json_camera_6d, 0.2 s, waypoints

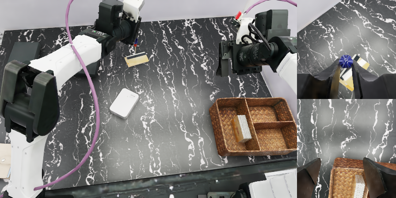R 264 -96 668, -16 -12 98, 98 -14 14, 72. L -53 -249 764, 43 -48 76, 85 50 -17, 19. Camera 708, 6 -46 -89
{"right": {"position": [0.264, -0.096, 0.668], "rotation": [-0.122, -0.982, -0.141, 0.980, -0.141, 0.139], "gripper": 0.072}, "left": {"position": [-0.053, -0.249, 0.764], "rotation": [0.297, -0.721, -0.626, 0.850, 0.498, -0.171], "gripper": 0.019}}

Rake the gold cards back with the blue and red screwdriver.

{"right": {"position": [0.264, -0.096, 0.668], "rotation": [-0.120, -0.983, -0.142, 0.980, -0.140, 0.140], "gripper": 0.073}, "left": {"position": [-0.041, -0.200, 0.759], "rotation": [0.355, -0.767, -0.534, 0.821, 0.529, -0.215], "gripper": 0.000}}
